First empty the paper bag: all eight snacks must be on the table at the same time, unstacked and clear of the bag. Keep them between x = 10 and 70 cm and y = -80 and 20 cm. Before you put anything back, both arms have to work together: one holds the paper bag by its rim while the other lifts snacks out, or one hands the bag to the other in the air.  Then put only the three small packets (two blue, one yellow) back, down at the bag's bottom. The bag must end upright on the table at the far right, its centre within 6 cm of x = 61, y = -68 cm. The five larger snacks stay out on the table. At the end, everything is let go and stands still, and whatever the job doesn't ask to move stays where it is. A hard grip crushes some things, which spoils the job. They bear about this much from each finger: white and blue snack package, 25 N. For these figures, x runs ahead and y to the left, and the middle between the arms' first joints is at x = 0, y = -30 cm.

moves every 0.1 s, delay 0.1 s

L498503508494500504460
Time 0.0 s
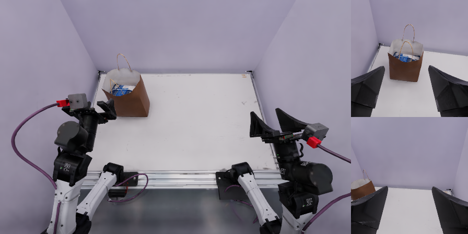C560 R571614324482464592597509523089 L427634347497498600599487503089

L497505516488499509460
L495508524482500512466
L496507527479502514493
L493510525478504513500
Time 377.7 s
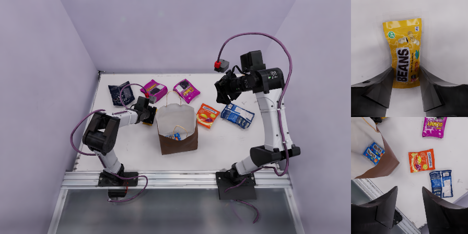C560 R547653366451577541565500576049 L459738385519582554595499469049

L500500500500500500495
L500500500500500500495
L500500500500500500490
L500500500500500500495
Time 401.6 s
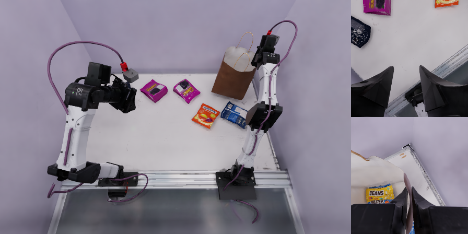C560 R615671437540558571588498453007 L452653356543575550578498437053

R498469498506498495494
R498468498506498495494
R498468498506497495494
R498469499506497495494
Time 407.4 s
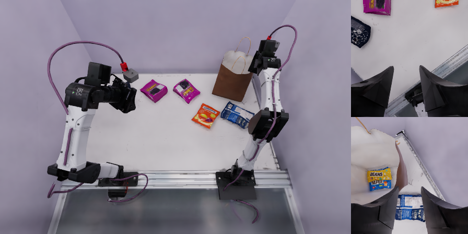C560 R610669420543562565586493450044 L452653356543575550578498437053

R488477480504499500500
R488480482503499500500
R489484482
R489485482
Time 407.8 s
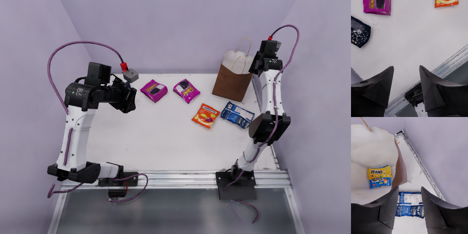C560 R609666417543561566586493450044 L452653356543575550578498437053

R489485482
R490485484
R490485486503500501500
R491486489503500501500
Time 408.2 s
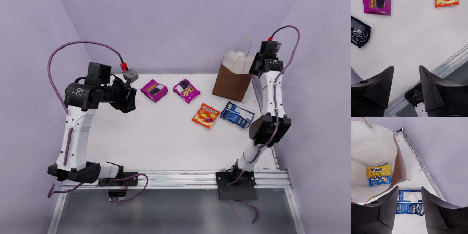C560 R609665415543562566586493450044 L452653356543575550578498437053

R491488490
R491489490
R491489491
R492488492
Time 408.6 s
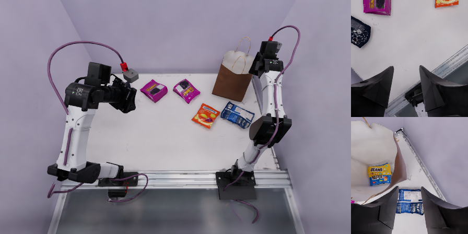C560 R608665414543562566586494450044 L452653356543575550578498437053

R495490495
R499496497
R501502500
R501505501
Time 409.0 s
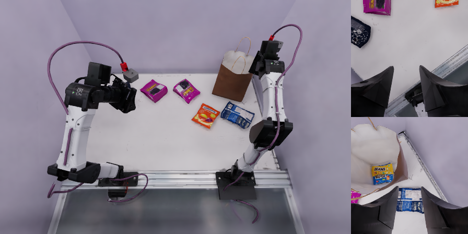C560 R606661412543560568586496450044 L452653356543575550578498437053

R501505501
R501505502
R501504502
R501503502
R501503502
